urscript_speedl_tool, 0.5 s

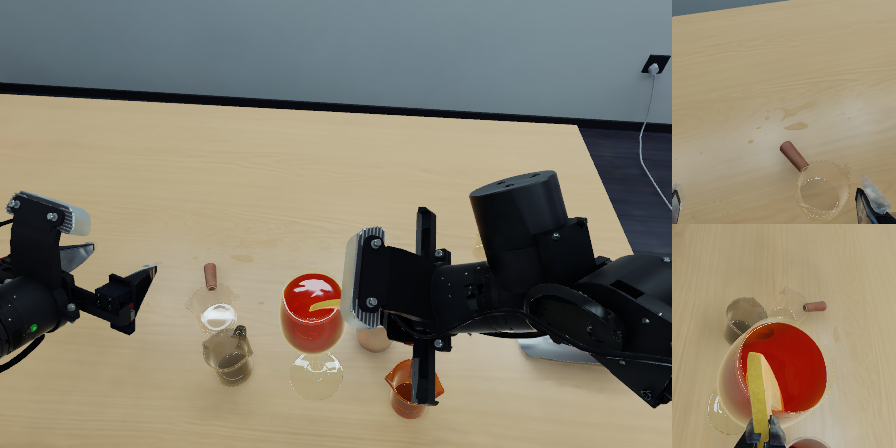R 22 388 247, -77 57 30, 9 -36 93, 6. L -251 412 320, 33 43 84, 93 -1 -37, 87. Camera 605, 0 74 68, 100 0 0

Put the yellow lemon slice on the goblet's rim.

speedl(in_tool([-0.008, -0.003, 0.003, 0.00, 0.00, 0.00]), a=5) # right
rq_move(247) # right
speedl(in_tool([0.000, 0.000, 0.000, 0.00, 0.00, 0.00]), a=5) # left
rq_move(0) # left
